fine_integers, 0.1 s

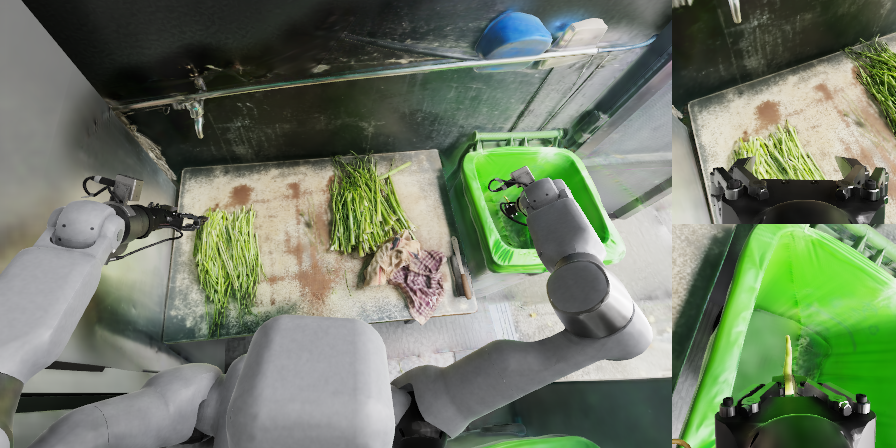R 572 -586 167, 39 -23 -89, 38 -84 38, 8. L 412 326 337, 52 -16 -84, -26 -97 3, 88. Camera 54 -50 1112, 41 1 -91, 6 -100 1
57171,-58613,16735,26987,6519,4696,823,41244,32637,33704,28952,-3682,8546,8780

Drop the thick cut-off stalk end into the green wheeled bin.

56027,-63405,17602,26820,5476,4595,0,41244,32637,33704,28952,-3682,8546,8780
